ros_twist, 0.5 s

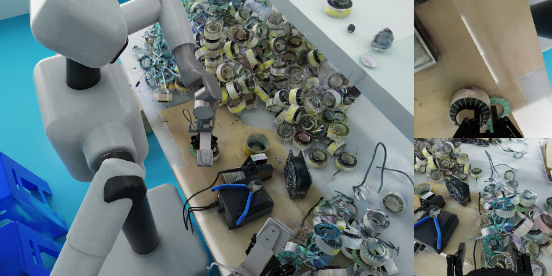R 263 -443 257, 76 30 -58, 37 -93 0, 70. L 285 12 33, -3 6 -100, -91 41 6, 17. Camera 18 -611 1018, 25 54 -80, 91 -41 0

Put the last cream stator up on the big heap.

right_twist: {linear: {x: 0.000, y: 0.000, z: 0.000}, angular: {x: 0.00, y: 0.00, z: 0.00}}
right_gripper: {position: 0.070}
left_twist: {linear: {x: 0.012, y: 0.029, z: 0.101}, angular: {x: -0.01, y: 0.00, z: -0.07}}
left_gripper: {position: 0.000}
